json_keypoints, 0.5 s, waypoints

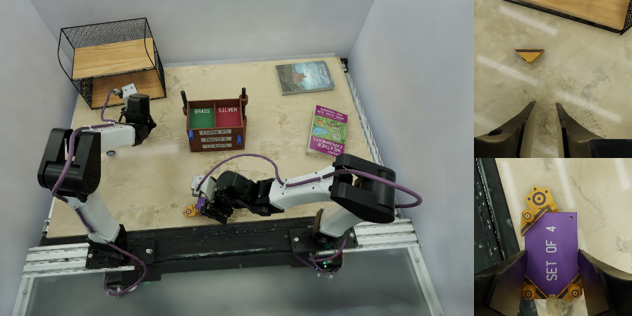R 118 30 51, 20 74 -64, 97 -26 0, 60. L 453 269 57, 75 31 -59, 40 -92 3, 24. Camera -166 -35 902, 47 -3 -88, -8 -100 -1
{"right": {"points": [94.5, -59.2, 127.8, 79.6, 40.0, 51.0, 156.5, 19.6, 50.8]}, "left": {"points": [362.6, 232.1, 127.4, 461.4, 248.7, 57.9, 444.0, 288.9, 56.4]}}

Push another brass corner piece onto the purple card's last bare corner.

{"right": {"points": [94.5, -59.2, 127.8, 99.4, 34.8, 50.9, 136.8, 24.8, 50.8]}, "left": {"points": [376.7, 250.3, 99.3, 483.2, 271.3, 43.6, 466.2, 311.7, 43.6]}}
